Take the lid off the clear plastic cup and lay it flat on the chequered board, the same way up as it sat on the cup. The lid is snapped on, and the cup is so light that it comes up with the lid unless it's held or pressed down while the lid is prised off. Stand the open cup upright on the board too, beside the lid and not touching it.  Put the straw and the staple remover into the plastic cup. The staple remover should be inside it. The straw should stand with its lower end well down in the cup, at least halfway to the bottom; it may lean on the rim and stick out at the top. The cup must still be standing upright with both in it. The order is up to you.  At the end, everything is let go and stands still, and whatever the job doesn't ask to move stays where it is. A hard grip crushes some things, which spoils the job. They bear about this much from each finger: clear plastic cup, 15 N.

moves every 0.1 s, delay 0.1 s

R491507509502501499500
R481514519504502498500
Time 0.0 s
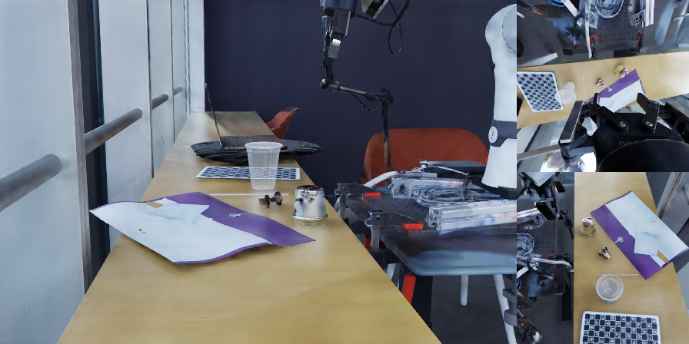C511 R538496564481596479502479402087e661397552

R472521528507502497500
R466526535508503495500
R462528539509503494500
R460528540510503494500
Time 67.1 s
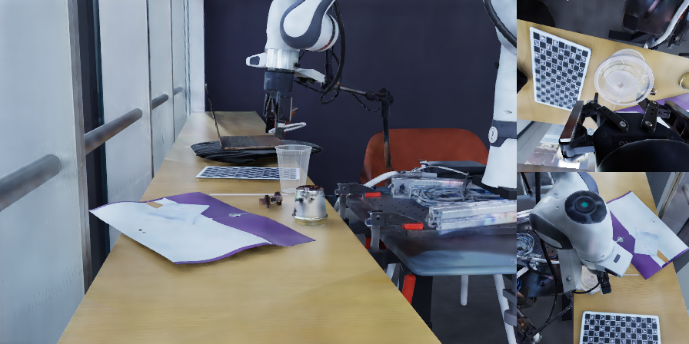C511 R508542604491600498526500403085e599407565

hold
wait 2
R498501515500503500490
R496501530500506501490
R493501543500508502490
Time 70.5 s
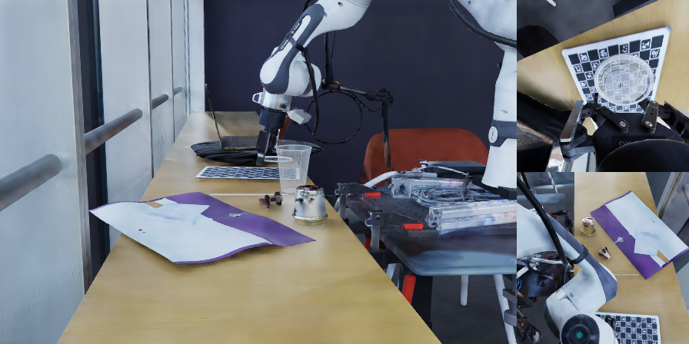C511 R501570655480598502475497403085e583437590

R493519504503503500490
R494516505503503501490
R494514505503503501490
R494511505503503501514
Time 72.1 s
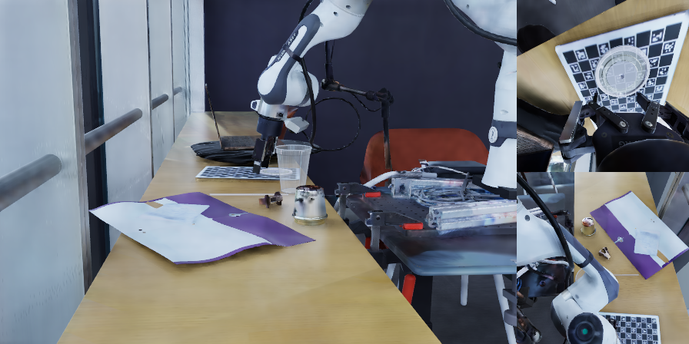C511 R499575656480598506472500404087e580442590

R502499498
R502499498
R502499498
R501499498
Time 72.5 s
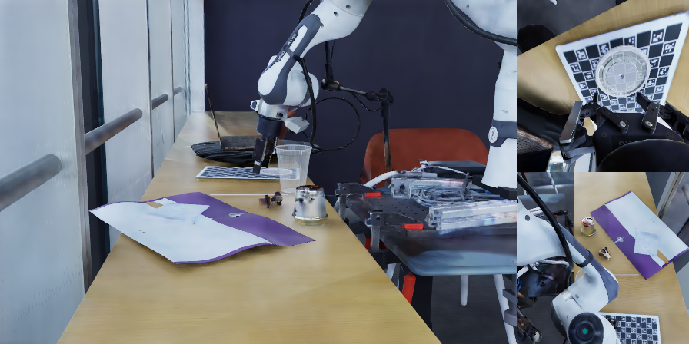C511 R499575656480598506473500404087e580442590

R501499498
R502499498
R501499498
R501499498
R501499498
R502499498
R501499498
R501499498
R501498499
R501498499
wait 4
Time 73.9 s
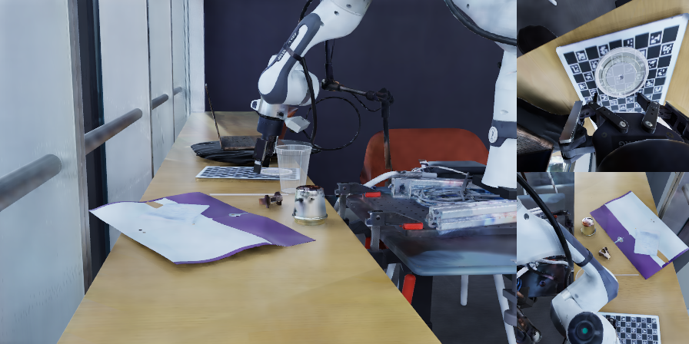C511 R499575656480598506473500404087e580441590

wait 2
R497495501
R494488502
R496470498
R497453495500501499500
R501439488500503497491
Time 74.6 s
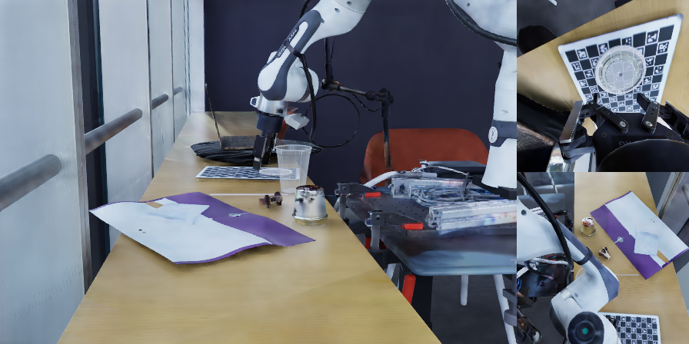C511 R498571656480598505473500404087e581439588

R505431482501504495491
R511436472502504493487
R515443464503505492493
R518461457502505493488
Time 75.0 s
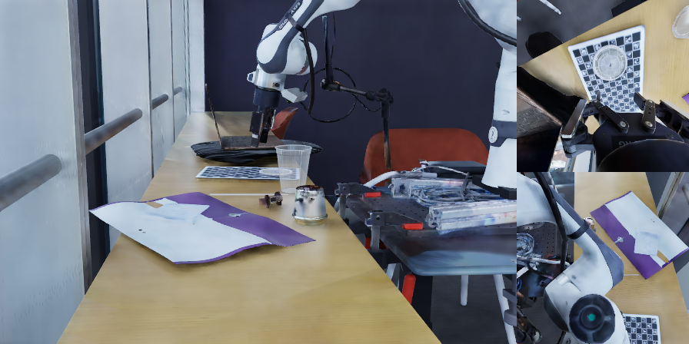C511 R498552651484599506470501405074e585428582

R519474454502504494493
R519484457502504495495
R519490458502504495494
R518492457502504495494
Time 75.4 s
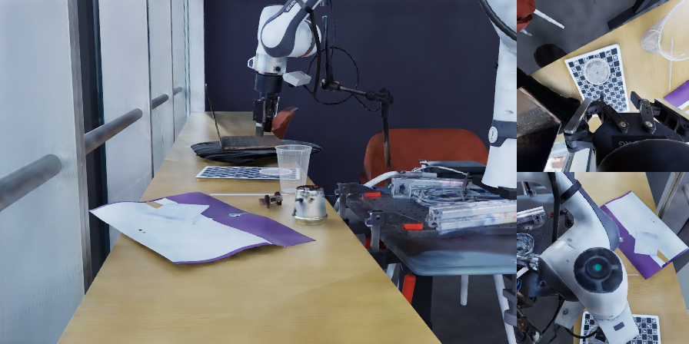C511 R502543638491599507466504406063e588418572

R517492456502503496495
R512493468502502497500
R512492468502502498493
R513492467502503497493
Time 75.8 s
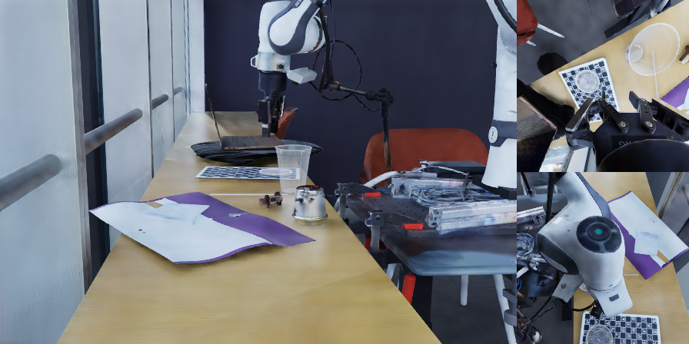C511 R506542625496600508464506407058e591412565

R514492461503503497494
R510492470502503498500
R509491467502503498493
R511491466502503498493
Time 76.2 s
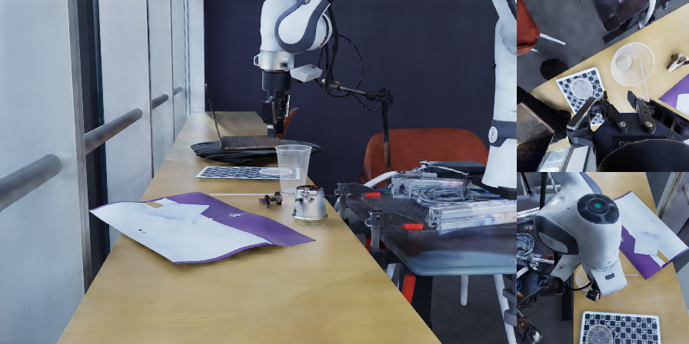C511 R510541614499600510462509408050e595409560

R512491464502503497495
R509492470502502498500
R507492473501502498494
R506492479501502499494
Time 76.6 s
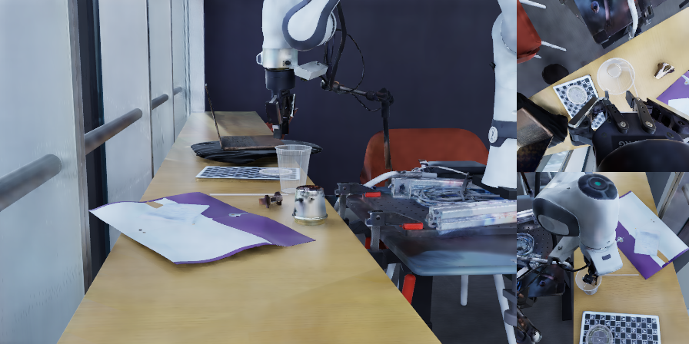C511 R513540604503599511460511409044e598406556

R505493482501502499494
R504493484
R503494487502501499500
R501494489
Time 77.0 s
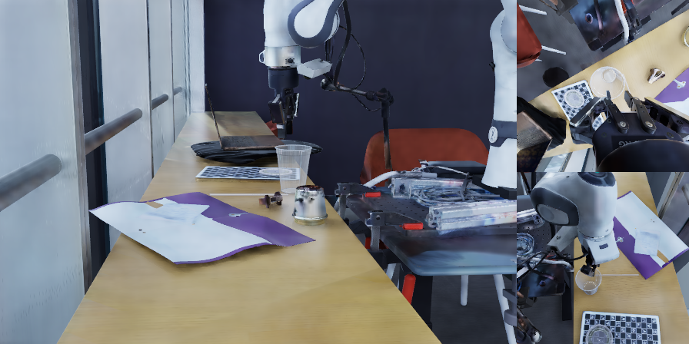C511 R516539597505599511459512409038e601404554

R500495491
R499495492501501500500
R499495493
R499495493501502500500
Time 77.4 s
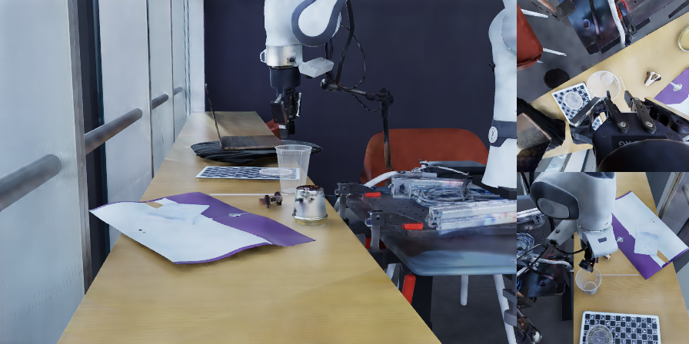C511 R517539594506599511459513410038e602403553

R498495495
R497496498
R497496500
R496496502
